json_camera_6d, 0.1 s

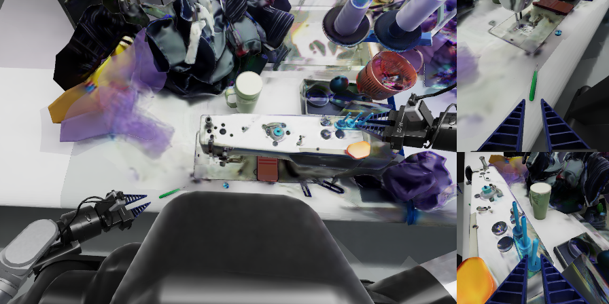R 368 -82 660, -79 -21 58, 43 -86 28, 19. L -269 158 773, 68 -24 69, 54 80 -26, 25. Camera 865, 0 -30 -95
{"right": {"position": [0.368, -0.082, 0.660], "rotation": [-0.439, -0.470, -0.766, 0.435, -0.857, 0.277], "gripper": 0.019}, "left": {"position": [-0.269, 0.158, 0.773], "rotation": [0.496, -0.548, -0.674, 0.539, 0.803, -0.256], "gripper": 0.025}}

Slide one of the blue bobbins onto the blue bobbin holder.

{"right": {"position": [0.368, -0.082, 0.660], "rotation": [-0.439, -0.470, -0.766, 0.435, -0.857, 0.276], "gripper": 0.034}, "left": {"position": [-0.269, 0.157, 0.773], "rotation": [0.496, -0.547, -0.674, 0.538, 0.803, -0.256], "gripper": 0.026}}
